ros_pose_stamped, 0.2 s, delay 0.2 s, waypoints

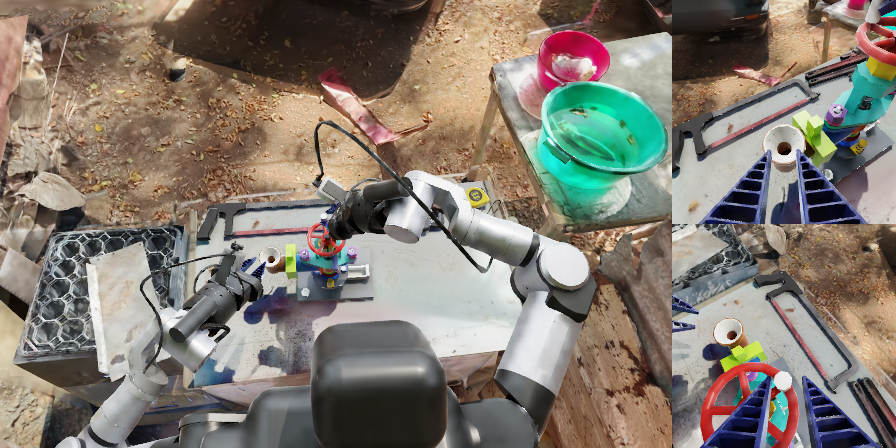R 482 27 302, 35 61 -71, 87 -50 0, 30. L 408 193 235, 75 -43 -50, -50 -87 0, 25. Camera 18 17 1204, 44 -1 -90, -6 -100 -2
right_pose: {position: {x: 0.4815, y: 0.0268, z: 0.3023}, orientation: {x: -0.800, y: -0.462, z: -0.332, w: 0.191}}
right_gripper: {position: 0.0299}
left_pose: {position: {x: 0.4077, y: 0.1931, z: 0.2348}, orientation: {x: 0.836, y: -0.225, z: 0.483, w: 0.128}}
left_gripper: {position: 0.0249}

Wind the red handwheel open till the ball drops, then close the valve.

right_pose: {position: {x: 0.4820, y: 0.0268, z: 0.3022}, orientation: {x: -0.804, y: -0.456, z: -0.332, w: 0.189}}
right_gripper: {position: 0.0302}
left_pose: {position: {x: 0.4006, y: 0.1968, z: 0.2398}, orientation: {x: 0.833, y: -0.228, z: 0.487, w: 0.130}}
